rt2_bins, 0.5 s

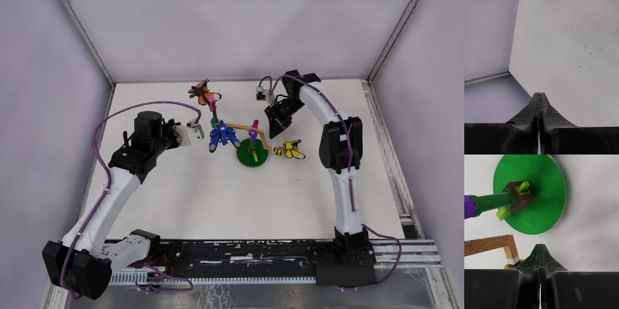R 414 -105 82, -13 62 -78, 77 -43 -47, 0. L 338 243 243, 79 -20 -58, -61 -26 -75, 0. Camera -150 17 968, 48 2 -88, -1 -100 -3

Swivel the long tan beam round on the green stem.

0 123 130 126 129 127 128 255 128 128 128 128 128 128 255
